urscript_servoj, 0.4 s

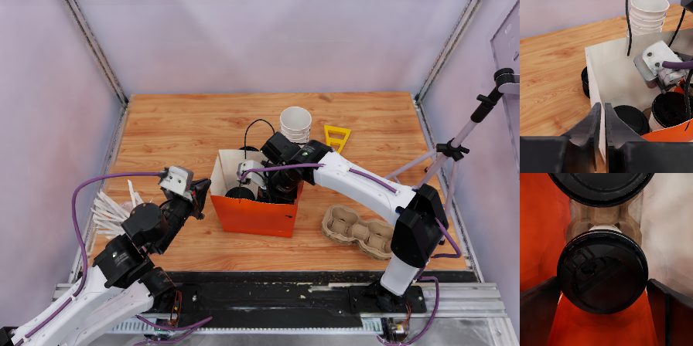R joints 48 100 86 -56 -14 -33, 235 -12 139, 5 41 -91, 99 -10 1, 81. L joints -47 26 35 -12 -21 -3, 213 163 283, 90 -44 -5, -44 -90 3, 3. Camera -166 22 945, 52 2 -85, 0 -100 -2
servoj([0.8414, 1.7368, 1.5080, -0.9829, -0.2460, -0.5815]) # right
rq_move(14) # right
servoj([-0.8209, 0.4605, 0.6172, -0.2055, -0.3669, -0.0493]) # left
rq_move(245) # left

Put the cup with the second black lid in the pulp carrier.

servoj([0.8444, 1.7495, 1.6050, -1.0777, -0.2390, -0.5808]) # right
rq_move(13) # right
servoj([-0.8183, 0.4622, 0.6135, -0.2335, -0.3568, -0.0374]) # left
rq_move(246) # left
